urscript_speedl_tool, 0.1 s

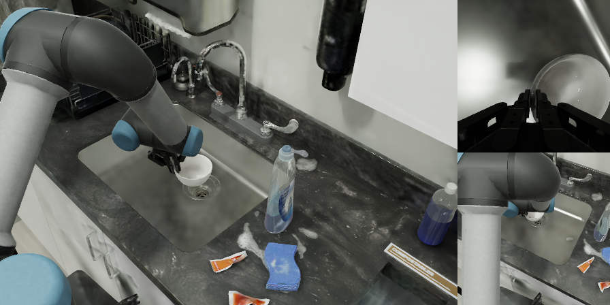R -165 974 1038, 19 98 3, 98 -19 10, 8. Camera 903, 0 66 75, 100 0 0

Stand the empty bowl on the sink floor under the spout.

speedl(in_tool([0.132, 0.009, 0.030, -0.05, 0.14, -0.71]), a=5)
rq_move(255)
